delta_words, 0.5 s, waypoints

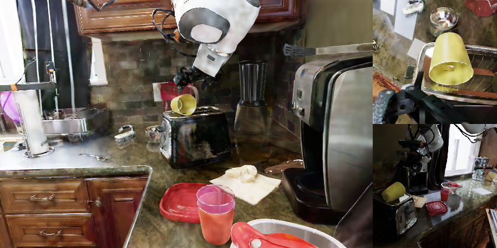R 10 93 762, -37 64 67, 88 1 48, 88. Camera 365, -1 27 96, 100 5 0

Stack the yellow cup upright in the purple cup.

R left 16 down 44 away 28 cw 1
